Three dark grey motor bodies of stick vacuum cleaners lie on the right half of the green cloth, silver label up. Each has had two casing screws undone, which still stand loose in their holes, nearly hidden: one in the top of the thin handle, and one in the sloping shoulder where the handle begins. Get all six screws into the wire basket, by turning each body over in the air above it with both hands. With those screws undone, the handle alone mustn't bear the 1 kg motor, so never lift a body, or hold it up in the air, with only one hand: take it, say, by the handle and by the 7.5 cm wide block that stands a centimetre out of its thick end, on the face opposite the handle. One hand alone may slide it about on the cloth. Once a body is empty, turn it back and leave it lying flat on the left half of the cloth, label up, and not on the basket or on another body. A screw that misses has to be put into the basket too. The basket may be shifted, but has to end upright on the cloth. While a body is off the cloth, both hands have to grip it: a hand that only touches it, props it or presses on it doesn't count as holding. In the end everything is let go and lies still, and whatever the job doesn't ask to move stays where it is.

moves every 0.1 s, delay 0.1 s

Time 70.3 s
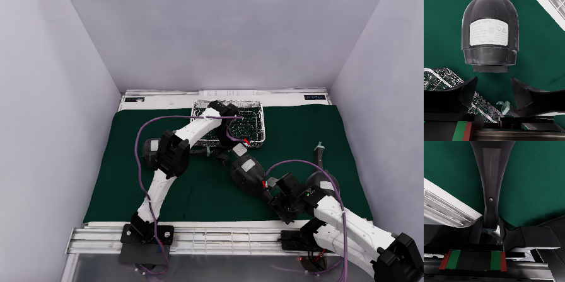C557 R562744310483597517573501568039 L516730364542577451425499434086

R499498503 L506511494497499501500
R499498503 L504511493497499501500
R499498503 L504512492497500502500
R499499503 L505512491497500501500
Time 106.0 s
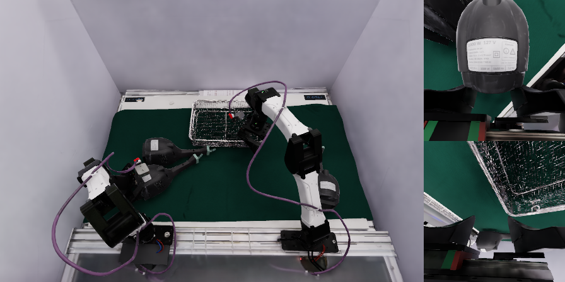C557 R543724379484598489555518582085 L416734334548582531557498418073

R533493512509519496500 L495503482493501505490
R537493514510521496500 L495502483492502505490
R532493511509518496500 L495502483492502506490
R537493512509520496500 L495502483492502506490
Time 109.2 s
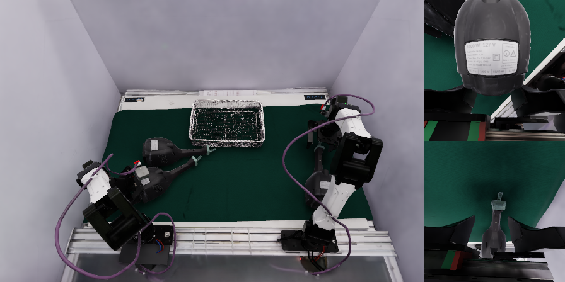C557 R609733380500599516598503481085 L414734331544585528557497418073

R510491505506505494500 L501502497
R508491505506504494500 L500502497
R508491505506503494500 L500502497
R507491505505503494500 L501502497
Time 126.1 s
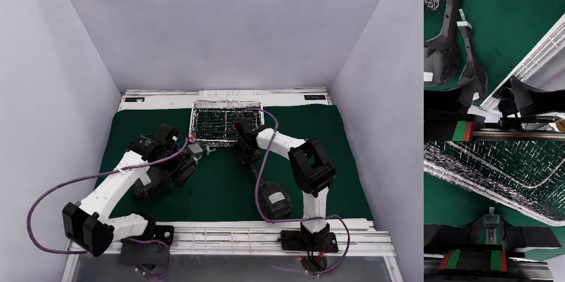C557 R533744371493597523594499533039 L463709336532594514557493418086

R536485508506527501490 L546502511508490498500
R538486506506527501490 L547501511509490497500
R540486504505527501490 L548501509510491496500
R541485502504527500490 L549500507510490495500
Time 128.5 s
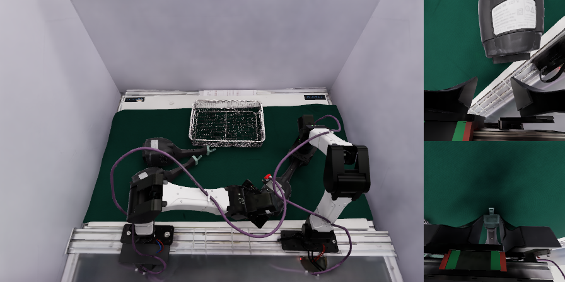C557 R586744369515597517580498439039 L531727312538584540571501430086

R516491503505510496490 L519494504507495492500
R516494503504509496490 L519494503507495492500
R516496503503509497490 L519494504507496492500
R515498503503509497490 L519494504507496492500
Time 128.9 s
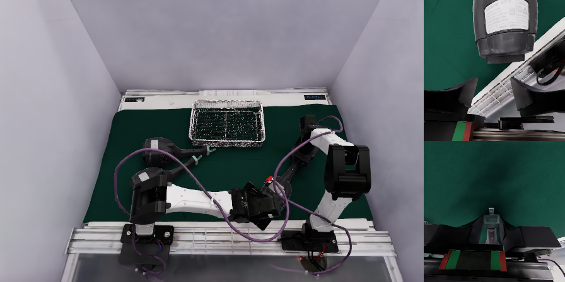C557 R587744369515597517578499437039 L533728310539582542572501431086

R514498503502508497490 L516493505506496493500
R513498503502507496490 L514492506506496493500
R512498503502507496490 L513491507506496493500
R512498503502507496490 L511491508506496494500
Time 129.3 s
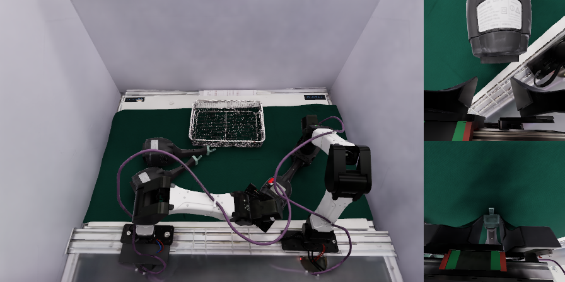C557 R588744369514598517577500436039 L535728310539581543573501432086

R511498503502506496490 L511491508505497494500
R511498503502506496490 L511491508505497494500
R511498503502506496490 L509493507505497495500
R511498503502506496490 L506495505504498496500
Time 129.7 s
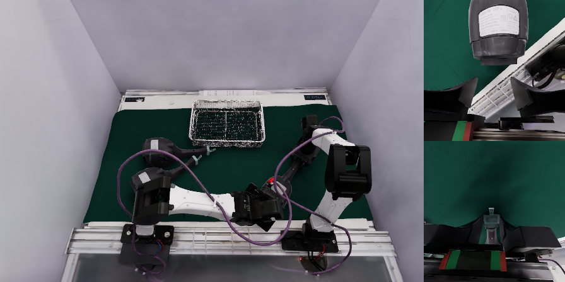C557 R588744369514598517577500436039 L536727311541579546574500433086

R511498503502506496490 L504497503502499498500
R510498504502506496490 L501499501
R510498504502506496490
R510498504502505496490
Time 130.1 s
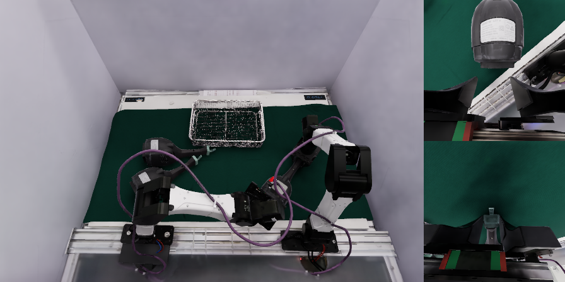C557 R588744369514598516576500435039 L538726312542577548575500434086

R510498504502505496490
R510498504502505496490
R510498504502505496490
R510498504502505496490
R509498504502505496490
R509498504502505496490
R509498504502505496490
R509498504502505496490
R509498504502505496490
R507499503501504497514 L505509503
R506499503500503498508 L510515505500500501500
R506500502500503499508 L513518506
R504500500 L516514508501500500500
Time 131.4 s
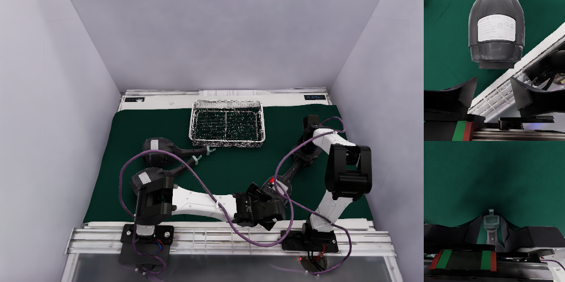C557 R590744370516597517574500433047 L539731312540578548575503434086

R502500500 L516507510
L517501512
L515500513
L511500511
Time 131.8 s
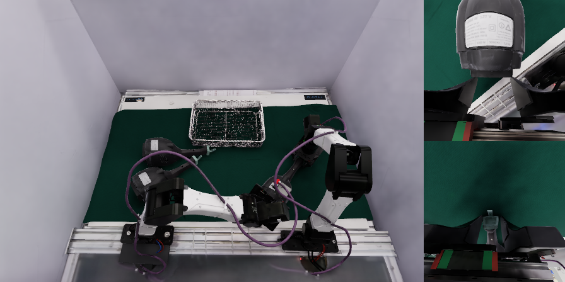C557 R590744370516597517574500432047 L542733313540578549575503434086

R499500498499500499500 L509500511
R498499497500500498500 L509500510
R497499496 L510500511
R496499495501500497500 L508500509
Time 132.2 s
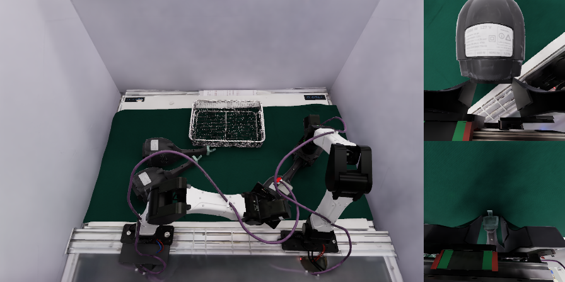C557 R590744370516597517573500432047 L544734315540577549575503434086

R495499494501500497500 L506499507
R497499494501500497500 L505498505
R497499494 L505498505
R497499494 L505498505
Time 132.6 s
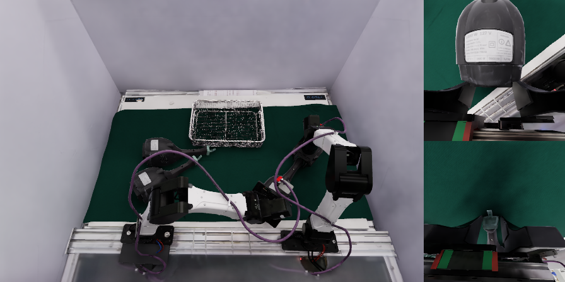C557 R590744370517597518572500431047 L544734316540577549575503434086

R497499494 L504499505
R497499493 L503499504
R497499494 L503499503
R496500493 L502499501
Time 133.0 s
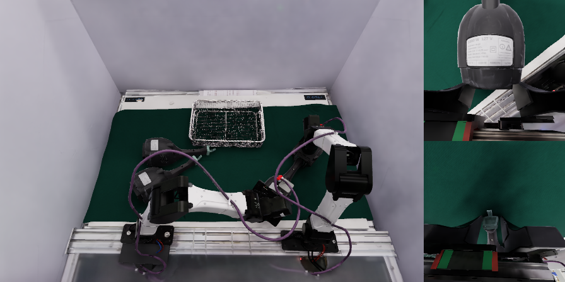C557 R590744370517597518572500431047 L545734317541577549575502434086

R497499494
R497499494
R496499493
R496499493
R497500494
R496499494
R494499493499497498507
R491499493499495498508
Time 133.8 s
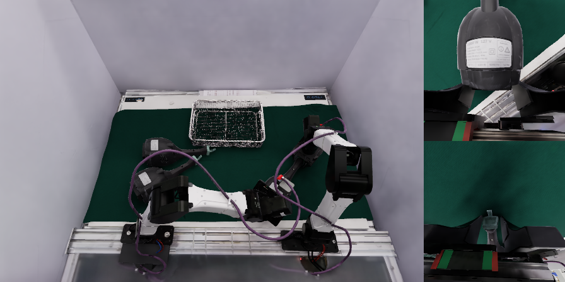C557 R590744370518597518572500431051 L545733317541577549575502434086

R489499493499494498506
R488499491498493499500
R489500491498494499500
R489500491498494500500
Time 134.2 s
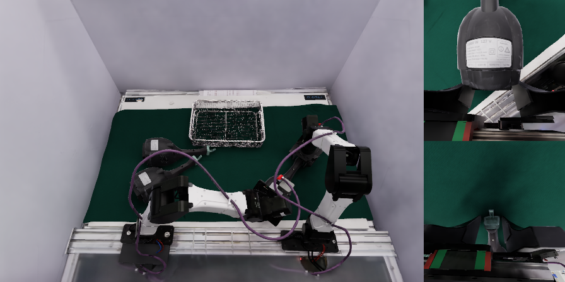C557 R590744370519596519573499432054 L545733317541577549575502434086

R489500491498494500500
R489500491498495500500
R489500491498495500500
R489500490498495500500
R489500490498495501500
R489500490498495501500
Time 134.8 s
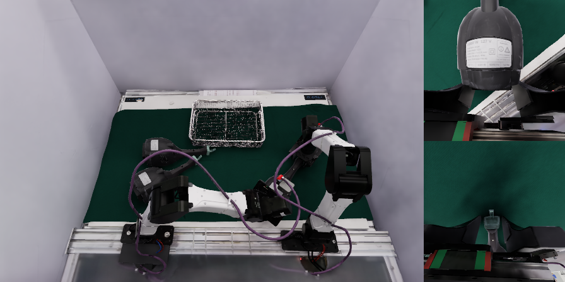C557 R590744370519596520573499432054 L545733317541577549575502434086

R489500491498495501500
R489500491497495501500
R489500490497495501500
R489500490497495501500
R489500490497495501500
R490498490497495501500
R491495489497495501500
R491495489497495501500
R491495489497495501500
R491496489497495501500
R491496490497495501500
R491496490497495501500
R492496491498496501500
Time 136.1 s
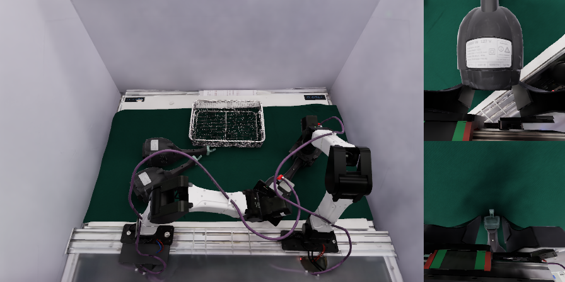C557 R589744370519596520575499434054 L545733317541577549575502434086

R493496493499497501500
R496496496
R498496501
R499496504
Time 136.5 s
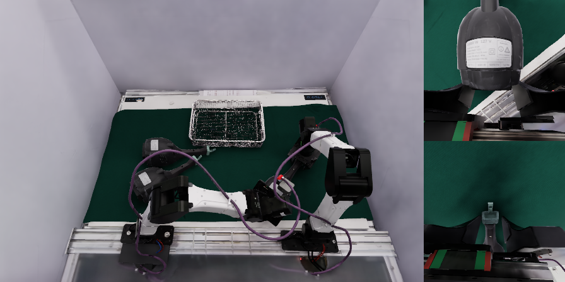C557 R588744366519597516577496436054 L545733317541577549575502434086

R499497506503501501500
R500497507503501501500
R500497506
R501497506
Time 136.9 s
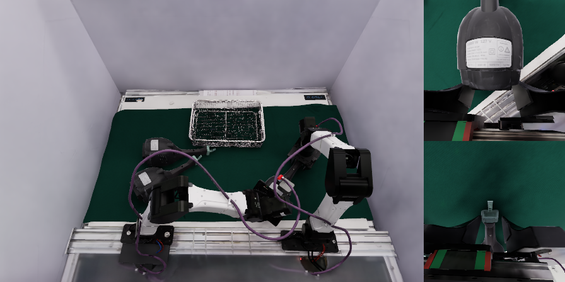C557 R587743366518597517577497436054 L545733317541577549575502434086

R501497506
R501498506
R502498506
R502498505
R501498505
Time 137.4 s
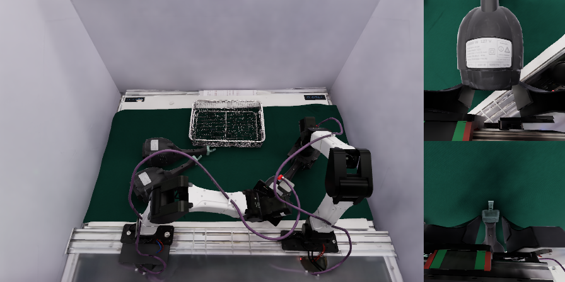C557 R587743367518597517577498436054 L545733317541577549575502434086

R501498504
R501498503
R501499503
R501499503
R500499502500500500460 L500500500500500501460
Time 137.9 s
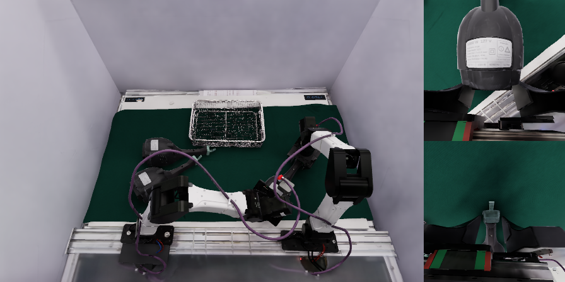C557 R587743367518597518577498436054 L545733317541577549575502434086

R500499502500500500460 L500500500500500501460
R500500500500500500460 L501500500500500500460
R500500500500501500463 L501500499500500500460
R500500500500501500463 L501500499500500500460
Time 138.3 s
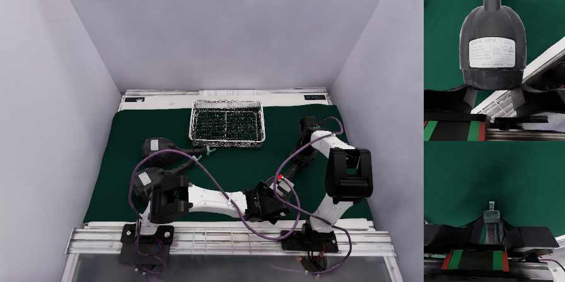C557 R587743367517597519577498436037 L545734317541577549575503434073

R500500500500501500463 L501500499500500500460
R498493502502502500490 L498494506501502500490
R496485504503504501490 L494489513503504501490
R494472511507507502490 L487480522507507502490
R491460517510510504490 L480471532510510504490
R486450522513511506490 L472461541514512504490
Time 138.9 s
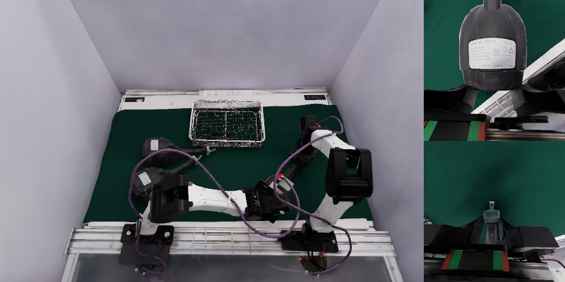C557 R587738371517596523573503432037 L541734323538578550572509432073

R482446524515512507490 L469451545516514504490
R481451523514511507490 L472445544517515501490
R481456522514510506490 L476444542517514499490
R482461521513509506490 L479449539517514499490
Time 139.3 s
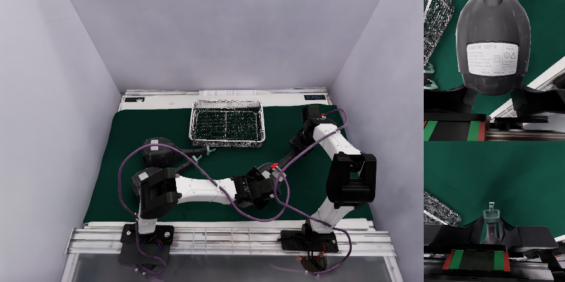C557 R583727377515594531565515425036 L532727334536577553564521426073

R483463523514508505490 L481452538517513498490
R483462525514508505490 L483452539517513498490
R483461526515508505490 L483452540518513498490
R481460527516508505490 L483451540519514498490
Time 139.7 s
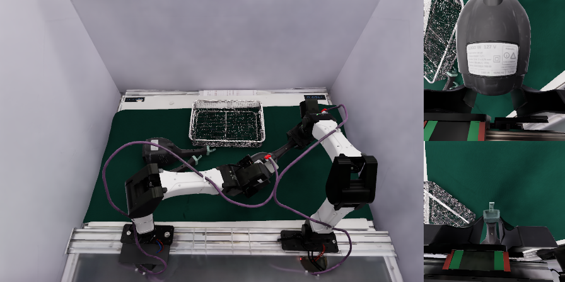C557 R578719384513591539556526421036 L523720346537574557555532423073

R480461528517508505490 L483452541519514498490
R480461529517507505490 L483453540519514498490
R480460531518507505490 L484453541520514498490
R479459533520507504490 L484453542521514497490
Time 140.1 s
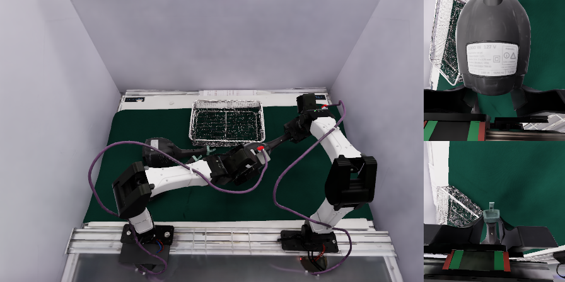C557 R574714389512589545548534419036 L516715355539571559547540421073

R478460534520506504490 L484453541521513498490
R476461535521506504490 L484454541522513498490
R476460537522506505490 L484453542523513498490
R475460539522506505490 L484453542523513498490
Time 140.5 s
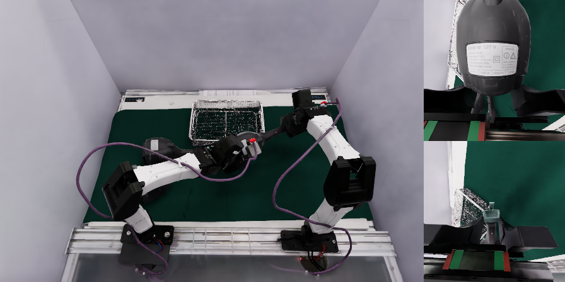C557 R569708394513584553539545420036 L508710366541567562538550422073

R474461540523505505490 L484452542524514498490
R473461542524505505490 L484451543524514498490
R472463543524505505490 L484452542525514498490
R471464545525506506490 L484453542526513498490
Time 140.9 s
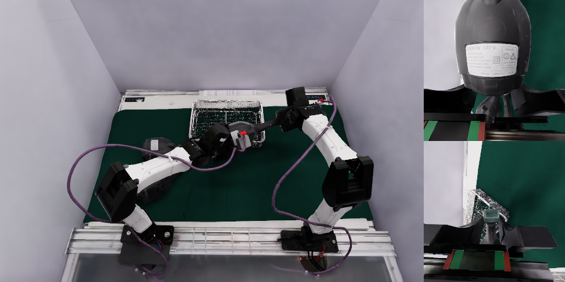C557 R563704400513578561532555423036 L500707378543563565528559424073

R471463547526507506490 L484452542527514498490
R471461547527507506490 L484451541528514499490
R471460548529507506490 L484449542530514499490
R472459549531508506490 L485449543531515499490
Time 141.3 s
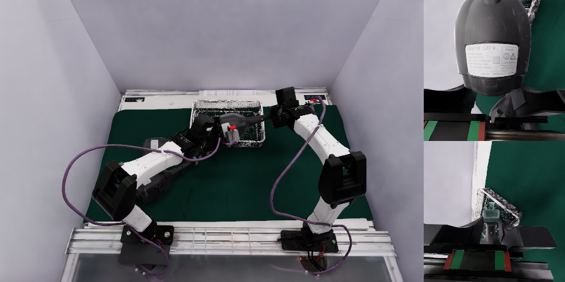C557 R555703407514571569524565428035 L490705391545558568519568430073

R473459549532508506490 L486449543532515499490
R474461550533509506490 L487451543533516500490
R476464550534510506490 L489454543534516500490
R481467546533511506490 L494458539533517499490
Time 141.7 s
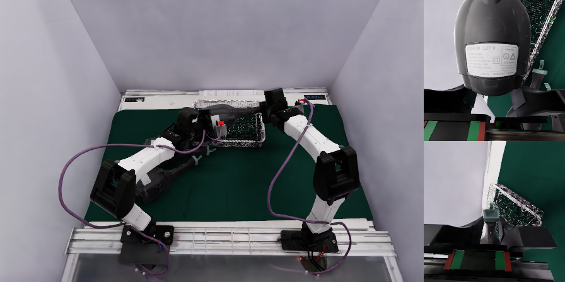C557 R545701416513561578518576438035 L479702403546549574512579440073

R481467545535512507490 L494458538536518500490
R481466544538512508490 L494456537538518501490
R487464537535511507490 L500455527535517501490
R489458535537511508490 L502449524537517502490
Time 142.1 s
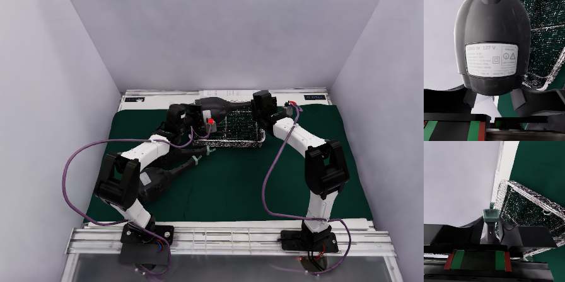C557 R538704423515548586512586450035 L471704414549540578505587452073

R491451533540511508490 L504443521540517502490
R492442532544511509490 L505436520544518503490
R492438529546510510490 L504432517546517504490
R495431523547509510490 L507427510547516505490
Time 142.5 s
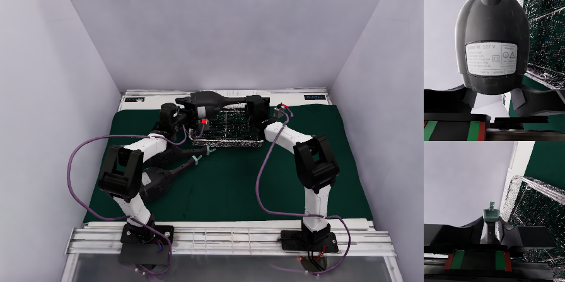C557 R533703430516532593507594466035 L467701422551528581500595467073

R498423518548509510490 L510421505548515505490
R502425510540508509490 L513426498542513504490
R502420505541507510490 L513422494543512504490
R503426500534505509490 L513429490536511503490
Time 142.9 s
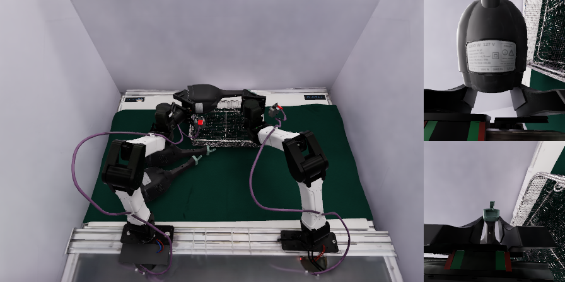C557 R532698435519511598503599488035 L466695426555514583495599487073

R502421500538504510490 L511423490540510504490
R500415500540503510490 L510419489543509505490
R500419498537502510490 L510423489540509504490
R501425495531502509490 L511429487535508503490
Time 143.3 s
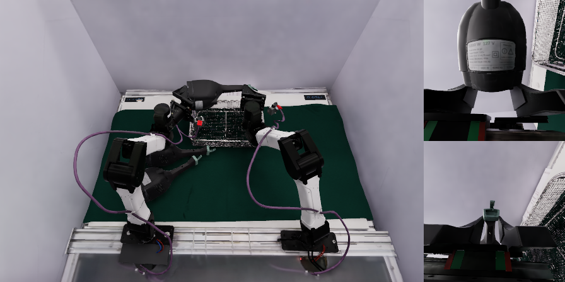C557 R531693438520495598501600505035 L466690428556502583491600503073

R503418491534501510490 L512421485538508504490
R503420491532501510490 L511423485536507503490
R502425491530501510490 L511426485534507504490
R502419488533500510490 L510421484538506504490
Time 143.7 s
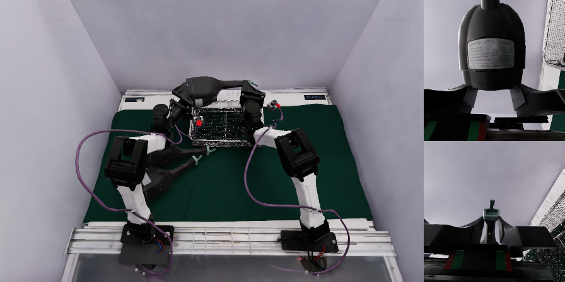C557 R531688440522486597500599514035 L466686428558496581491599512073

R502424487531499509490 L510425483536506504490
R502428487529499509490 L509428484534505504490
R501422485533497509490 L508421481538504504490
R500426484531497509490 L508425481536504504490
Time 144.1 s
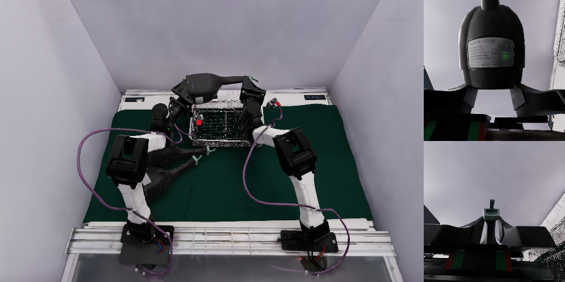C557 R532682441524476594498597525034 L467681429559488580489597522073

R500430484529497508490 L507428481534504504490
R499427481531496508490 L506425479536503504490
R498432481528496507490 L505429479534503504490
R498425480533495507490 L505422478538502504490
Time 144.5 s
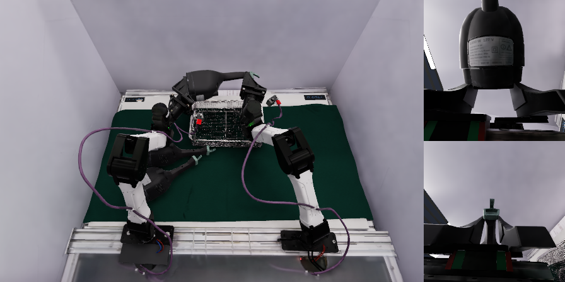C557 R532676442526468591496594534033 L468676429561482577488594531073

R498433478529495506490 L504428477535502504490
R497431477531494505490 L503426476537501504490
R497430475532494505490 L503426474538501503490
R496435476529494505490 L503430475535501503490
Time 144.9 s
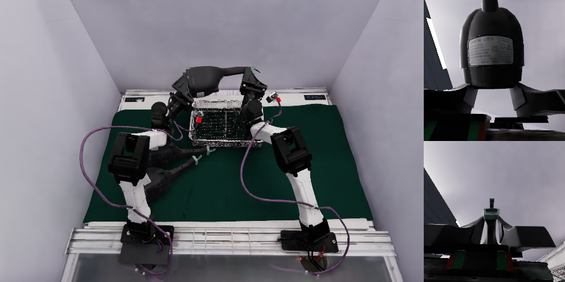C557 R532670443526459587494589544033 L469671430562475575487590541073

R496438474528494505490 L503432473534501503490
R496441473526494504490 L502435472532501503490
R496444473525494504490 L502438472531501503490
R496448474523494503490 L502441473529501502490
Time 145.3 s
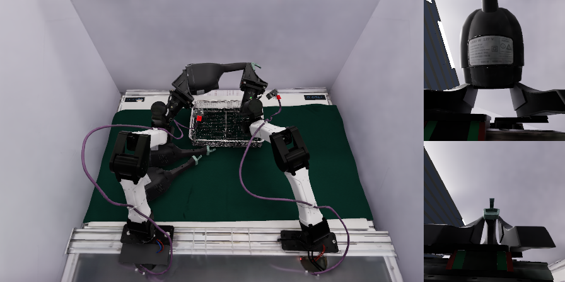C557 R532666443526453584493586550033 L469668430562471573486587547073

R496452474521494503490 L502445473527501502490
R496455475520494503490 L502447473526501502490
R495455475520494503490 L502447474525501502490
R495455475519494503490 L502447474525501502490
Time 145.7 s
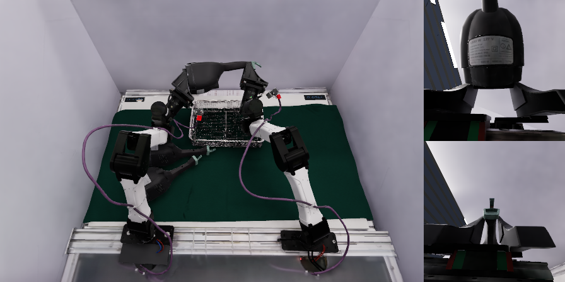C557 R533665443527452583493585552033 L469667429562469572486586549073

R496458476518494503490 L502450475524501502490
R495464478516494502490 L501456476521501502490
R494473481512495501490 L500464479517500501490
R494480486509496501490 L500471482513500500490
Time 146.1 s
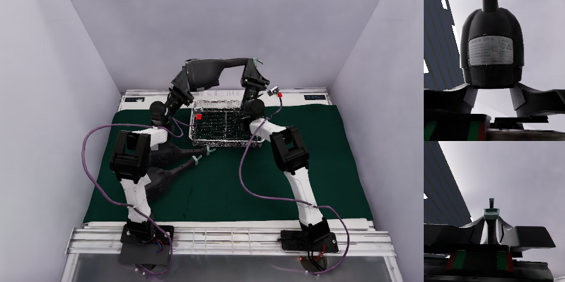C557 R533658439526443578490579561033 L469660427563462567485579559073

R494486490506497500490 L500477486509500499490
R494491494503497500490 L499483490506500499490
R494496498 L499488494503500498490
R494502501498499499490 L498494497
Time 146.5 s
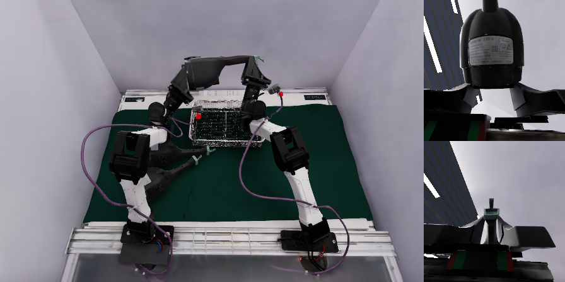C557 R533654436526438574487573567033 L470655424564457564483573566073

R494504503496499498490 L499496499
R494504503496499498490 L497497500499500497490
R494504503496499498490 L497497500499500497490
R494504503496499498490 L497497500
R495505503496500498490 L498498500
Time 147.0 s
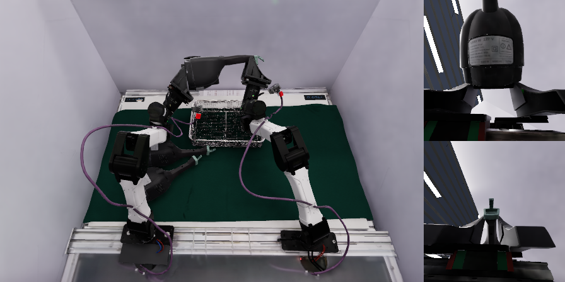C557 R533653436525438574487574566033 L469655424564457564483573566073

R497506502497500499490 L499498499
R498507502 L500498499
R499508502
R499508502
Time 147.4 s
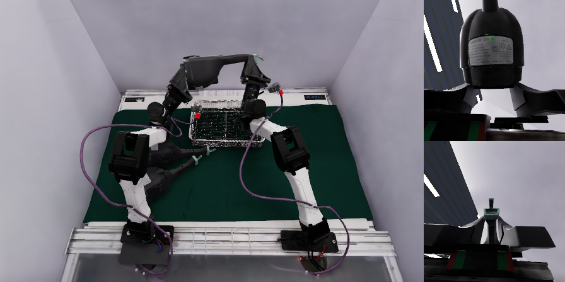C557 R532653436524438575487574566033 L469655424563457564484574566073

R499508502
R499508502
R499507502
R499507502
R499507502
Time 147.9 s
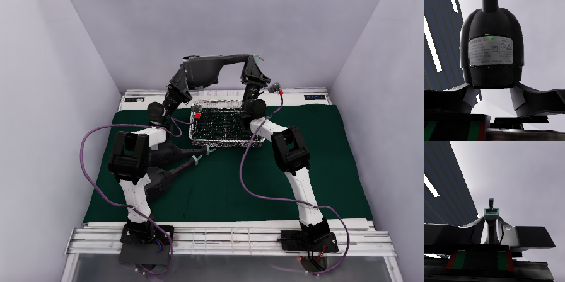C557 R532653436524438575487575565033 L469655424563457564484574565073

R499507502
R497507503496500499490 L499500498498499499490
R496507503494499498490 L498502498496499498490
R493507503490498496490 L497505496492498496490
R490506504487498494490 L496507493489497494490
R487507504484497492490 L495510490485495493490
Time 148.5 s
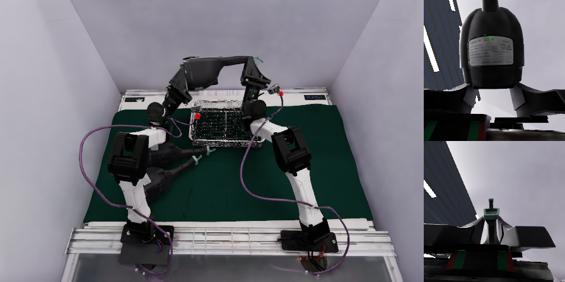C557 R531654436522444580487580559033 L467657423561460569485579560073

R485508504481496491490 L495512488482495492490
R486513503478495489490 L497518485479495491490
R487517503476495487490 L499524484477495490490
R488522501474495486490 L501530481475496489490
